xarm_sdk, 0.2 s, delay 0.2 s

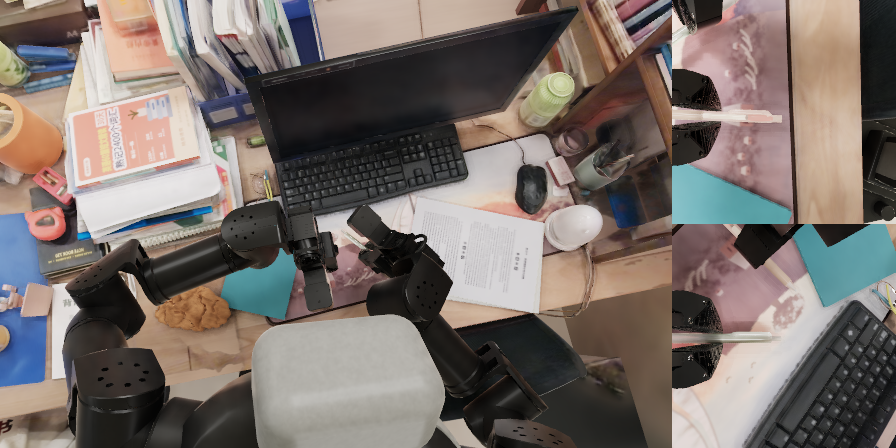R 340 -33 39, 18 33 -93, 87 -49 -1, 9. L 278 54 43, -14 -14 -98, -34 94 -8, 9. Camera 154 7 1118, 21 3 -98, 16 -99 0
right.set_servo_cartesian([340.4, -32.5, 39.5, -179.7, -22.0, 60.3])
right.set_gripper_position(84)
left.set_servo_cartesian([277.6, 54.1, 43.0, -175.2, -10.2, -161.0])
left.set_gripper_position(84)

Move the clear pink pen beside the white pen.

right.set_servo_cartesian([342.5, -32.1, 43.7, -180.2, -22.1, 61.1])
right.set_gripper_position(0)
left.set_servo_cartesian([277.5, 54.3, 47.0, -175.2, -10.1, -161.3])
left.set_gripper_position(0)
